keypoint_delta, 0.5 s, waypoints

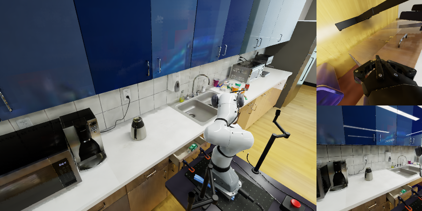R 525 1133 1035, -64 76 -11, -73 -64 -22, 0. Camera 994, 0 52 86, 100 0 0

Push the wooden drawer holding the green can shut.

R497509499496499503490492503
